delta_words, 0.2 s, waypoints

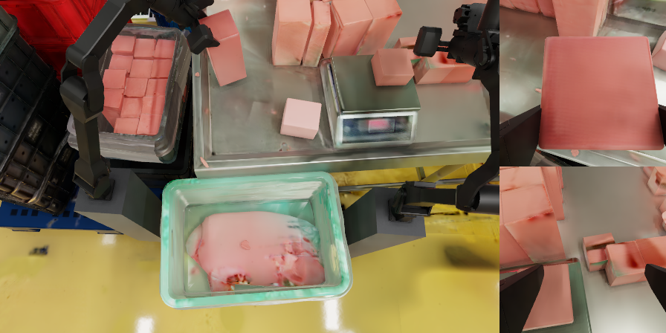R 484 646 568, 7 64 76, 100 0 -9, 86. L -94 695 635, 58 79 20, 35 -2 -94, 80. Camera 916, 1 94 35, 100 -1 0

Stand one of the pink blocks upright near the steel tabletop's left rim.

R right 0 tipaway 0 L right 2 up 10 away 1 tipaway 1 tipright 1 close 40
